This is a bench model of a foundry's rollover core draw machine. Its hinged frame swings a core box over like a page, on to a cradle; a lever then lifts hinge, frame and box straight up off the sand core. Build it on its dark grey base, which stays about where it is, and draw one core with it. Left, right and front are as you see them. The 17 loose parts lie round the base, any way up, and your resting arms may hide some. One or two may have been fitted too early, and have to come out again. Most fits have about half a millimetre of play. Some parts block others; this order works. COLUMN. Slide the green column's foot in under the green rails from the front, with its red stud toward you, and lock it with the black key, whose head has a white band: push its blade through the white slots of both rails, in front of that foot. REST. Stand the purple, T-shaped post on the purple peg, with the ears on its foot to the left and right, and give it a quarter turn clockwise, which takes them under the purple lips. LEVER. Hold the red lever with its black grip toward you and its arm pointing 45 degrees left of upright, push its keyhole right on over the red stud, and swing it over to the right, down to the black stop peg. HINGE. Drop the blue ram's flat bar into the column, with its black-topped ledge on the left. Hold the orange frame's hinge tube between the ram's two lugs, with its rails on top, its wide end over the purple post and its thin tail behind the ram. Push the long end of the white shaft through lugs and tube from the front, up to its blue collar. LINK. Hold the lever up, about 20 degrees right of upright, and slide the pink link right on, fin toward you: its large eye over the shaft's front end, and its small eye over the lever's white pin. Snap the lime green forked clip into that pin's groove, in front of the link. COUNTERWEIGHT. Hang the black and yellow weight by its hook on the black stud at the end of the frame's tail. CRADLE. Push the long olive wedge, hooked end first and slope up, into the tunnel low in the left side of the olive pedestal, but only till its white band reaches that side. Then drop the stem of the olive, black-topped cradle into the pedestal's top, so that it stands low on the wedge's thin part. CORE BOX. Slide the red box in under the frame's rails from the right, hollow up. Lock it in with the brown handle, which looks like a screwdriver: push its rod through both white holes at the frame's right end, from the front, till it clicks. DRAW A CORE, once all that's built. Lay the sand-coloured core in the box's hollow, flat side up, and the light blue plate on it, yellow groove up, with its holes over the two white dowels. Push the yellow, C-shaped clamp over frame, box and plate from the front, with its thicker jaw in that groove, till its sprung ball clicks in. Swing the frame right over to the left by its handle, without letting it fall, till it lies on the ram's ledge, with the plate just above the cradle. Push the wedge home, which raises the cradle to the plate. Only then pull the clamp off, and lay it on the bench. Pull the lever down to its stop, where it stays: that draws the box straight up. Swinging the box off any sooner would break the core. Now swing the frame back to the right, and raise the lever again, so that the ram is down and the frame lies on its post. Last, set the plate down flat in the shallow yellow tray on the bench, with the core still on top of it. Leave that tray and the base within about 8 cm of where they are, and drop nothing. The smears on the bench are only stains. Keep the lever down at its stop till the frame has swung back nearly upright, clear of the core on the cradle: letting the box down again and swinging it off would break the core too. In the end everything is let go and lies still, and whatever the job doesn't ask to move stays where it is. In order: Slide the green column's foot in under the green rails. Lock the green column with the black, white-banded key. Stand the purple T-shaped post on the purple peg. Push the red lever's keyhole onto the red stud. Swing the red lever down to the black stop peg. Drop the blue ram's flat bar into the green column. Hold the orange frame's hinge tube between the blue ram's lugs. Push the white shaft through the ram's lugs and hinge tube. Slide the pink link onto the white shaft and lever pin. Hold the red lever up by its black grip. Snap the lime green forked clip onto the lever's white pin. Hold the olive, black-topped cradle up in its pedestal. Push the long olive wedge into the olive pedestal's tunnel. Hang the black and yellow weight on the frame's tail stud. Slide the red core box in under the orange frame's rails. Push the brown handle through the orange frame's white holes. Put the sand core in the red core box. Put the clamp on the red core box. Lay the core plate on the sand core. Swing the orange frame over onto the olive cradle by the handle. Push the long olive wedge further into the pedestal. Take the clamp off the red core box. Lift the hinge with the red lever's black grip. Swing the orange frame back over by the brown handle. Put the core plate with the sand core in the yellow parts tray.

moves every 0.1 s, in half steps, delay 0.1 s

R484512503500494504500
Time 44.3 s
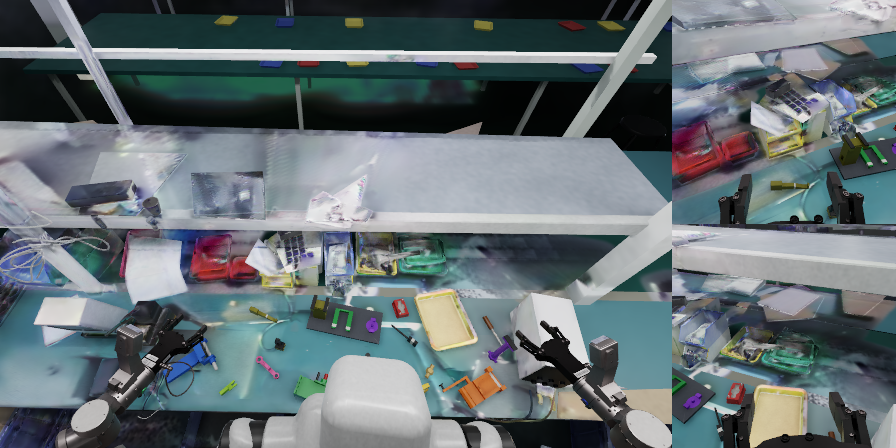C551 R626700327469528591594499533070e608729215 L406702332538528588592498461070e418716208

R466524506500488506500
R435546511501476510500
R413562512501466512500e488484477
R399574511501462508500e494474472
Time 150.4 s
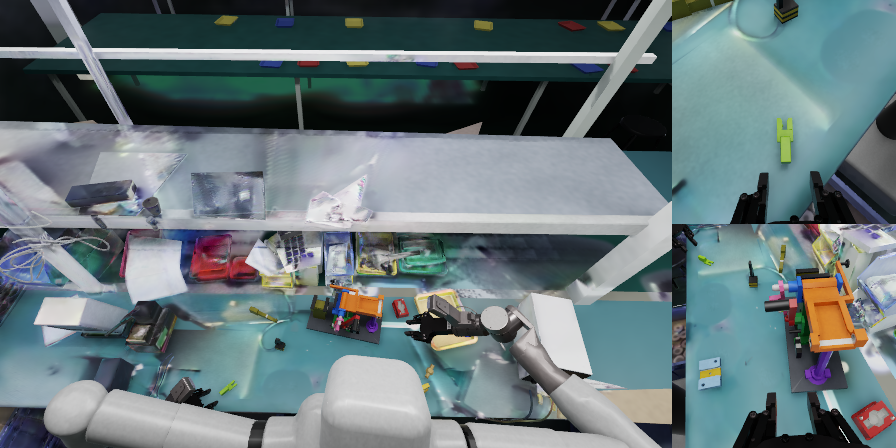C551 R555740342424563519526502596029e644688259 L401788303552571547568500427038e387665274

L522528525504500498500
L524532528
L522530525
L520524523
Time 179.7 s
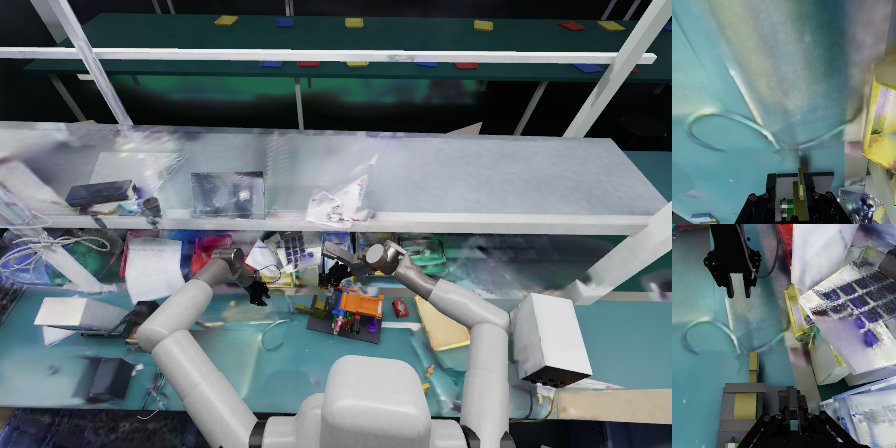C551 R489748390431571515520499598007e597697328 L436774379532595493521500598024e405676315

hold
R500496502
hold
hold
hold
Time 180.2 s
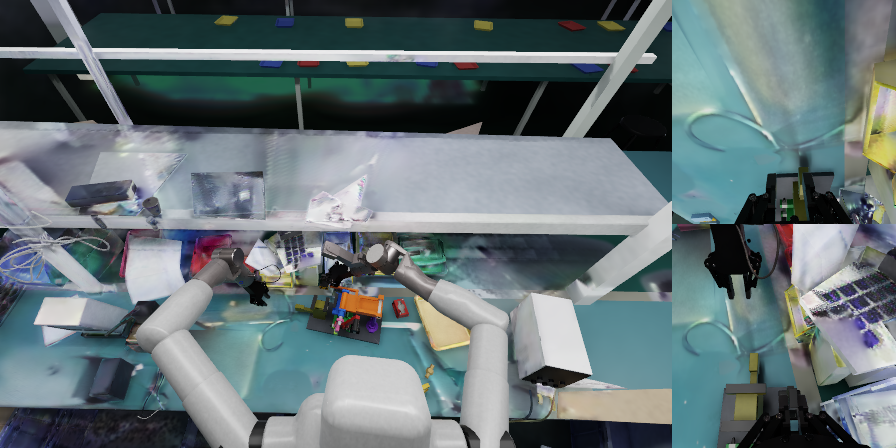C551 R489747390431571515520499598007e598697328 L436774379532595493521500598024e405676315

hold
R516500497
R528500496
R536500496
R534502494
R520510495
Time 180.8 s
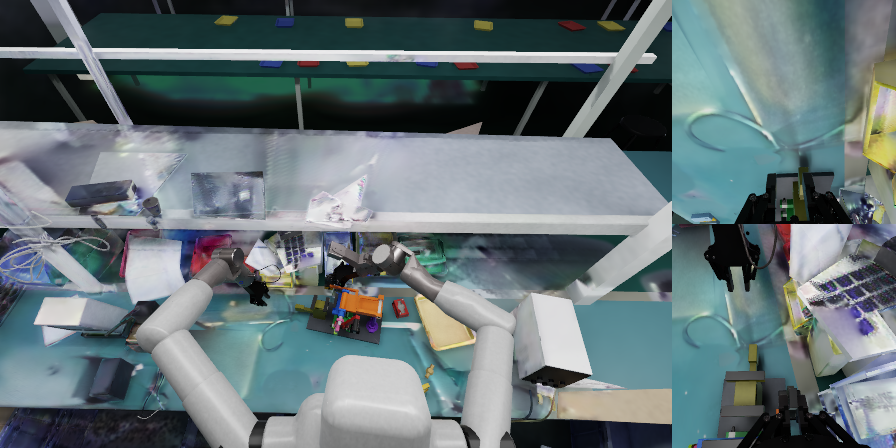C551 R496747389431571515521499598007e601697326 L436774379532595493521500598024e405676315

R506518496
R500520496
R500516498
R500510498
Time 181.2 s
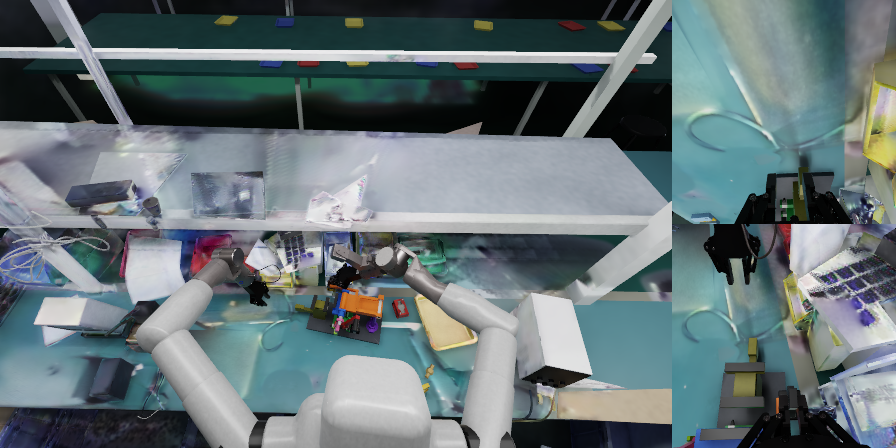C551 R497750389431571515520499598007e603698325 L436774379532595493521500598024e405676315

R500506500
hold
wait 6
R498500498500498500514 L514492497501500490500
R498500498500498500510 L526484494503500482500
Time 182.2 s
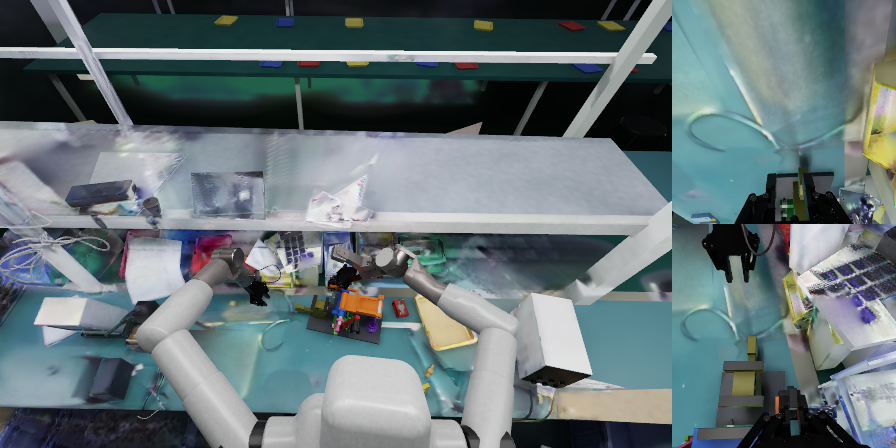C551 R497751389431571515520499598008e603698325 L437773379534594493522499598024e404677313

R514486497500500500508 L545470483506500468500
R528472494 L562458474509498455500
R555466508502494504500 L565446459508496447505
R572466523506488506500 L564438447506496445505
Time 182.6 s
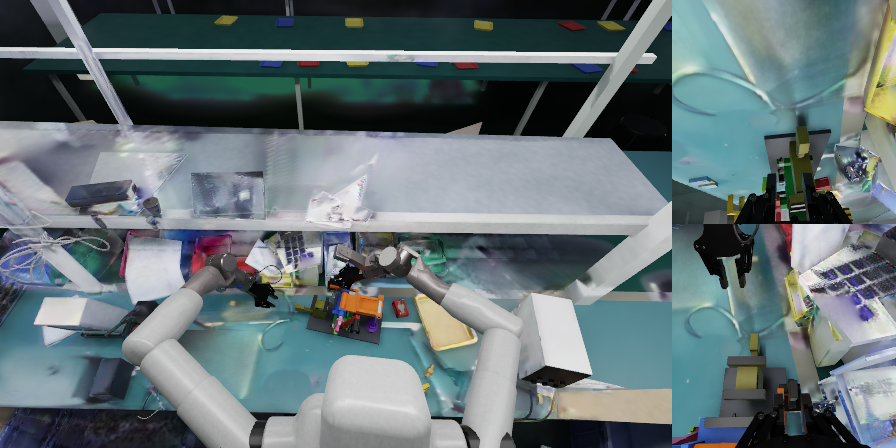C551 R501746387429570512516499599016e607697323 L449765374560580498519489598025e397679305

R601498545515494513515 L560434436504494444506
R614524550520498525515 L557430426502492444500
R629556533514518527522 L554430418496488446505
R628566517508536528514e580568408 L554428416495486450500
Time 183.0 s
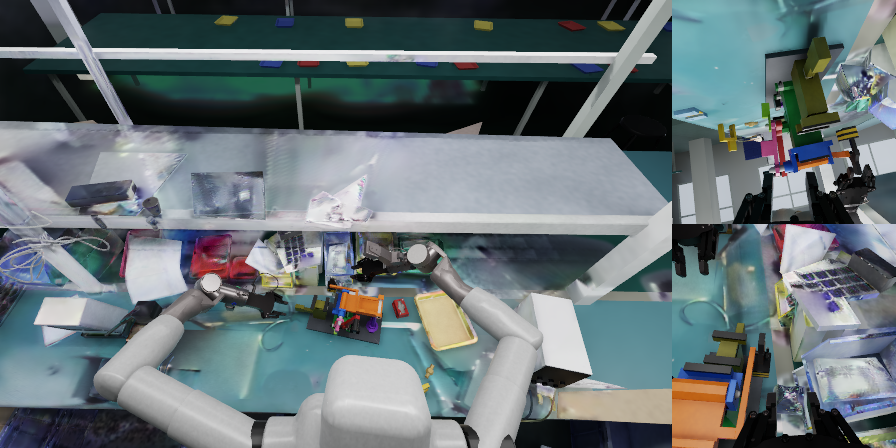C551 R522748397420556522518488598034e618700314 L461751359586550503507482598031e388683288

R612568490502546524517e577560394 L560428418491482457506
R603572479495554520511 L567428421487480461500
R588570466489556513514 L572434433484480469500
R579568460486556507510 L574440445482480477500
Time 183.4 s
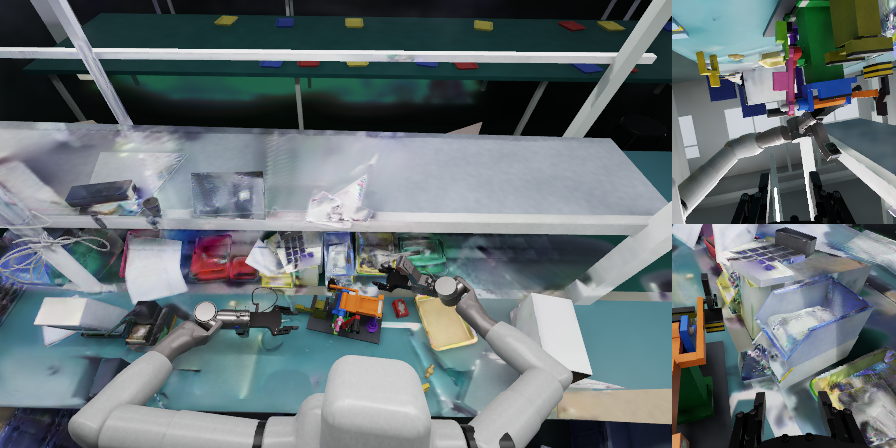C551 R543761396428545552555493583053e631708296 L474737345596526514488492599037e383688271

R565562455482554501511 L559454462487484485500
R561562454478554498507 L544468475491490491500
R553554452478552496505 L521484490496494496500
R547552453475550492500 L508492497
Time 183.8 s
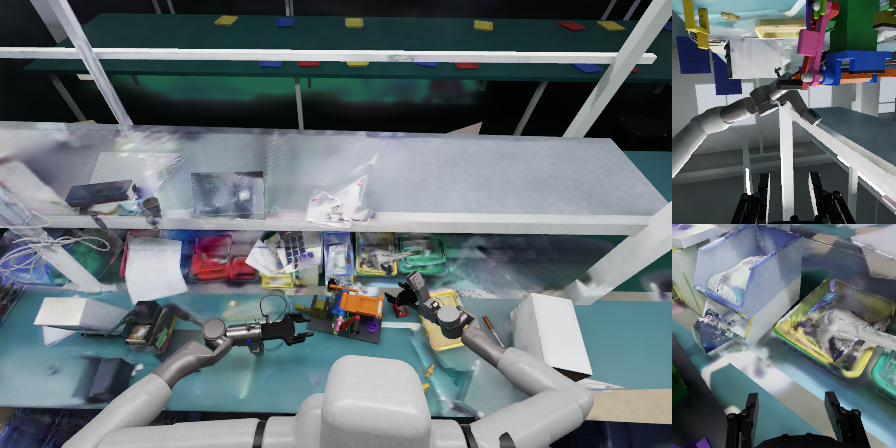C551 R557773389454554571584501553063e636709286 L483731339596520520480500598037e383690262

R539548453475546490500
R531542456475542488500e490530497
R516530465481530491500e488530501
R502520476488520497500
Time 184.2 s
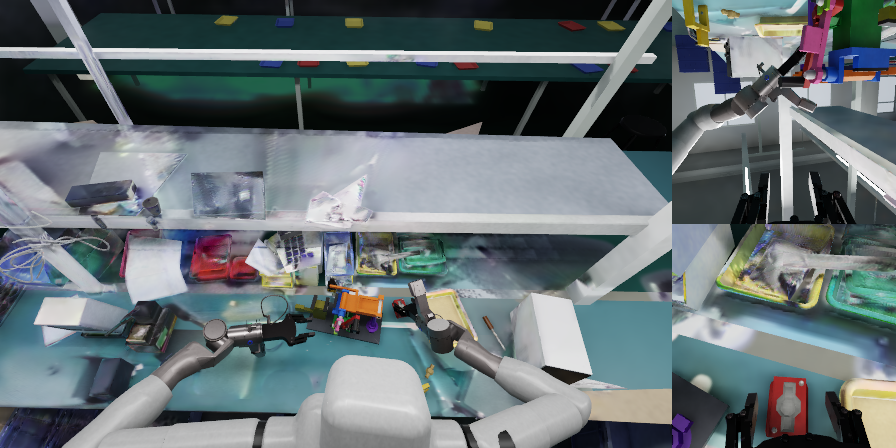C551 R566781381482568571597500525064e635712284 L483731339596520520479500598037e383690261

R501510488492510499500
R496502496
hold
hold
